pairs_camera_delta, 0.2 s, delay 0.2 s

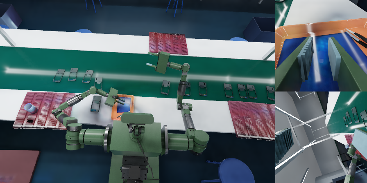R 86 -252 1142, -92 -31 25, -9 77 63, 86. L -131 96 1332, 85 41 33, -22 84 -49, 21. Camera 1247, 2 -50 -87

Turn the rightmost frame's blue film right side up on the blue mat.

R: position x=-2 y=+1 z=+1 rotation rx=+0.0 ry=+0.1 rz=+0.0 | L: position x=+0 y=+2 z=+3 rotation rx=+0.0 ry=+0.1 rz=+0.1 grip=+1
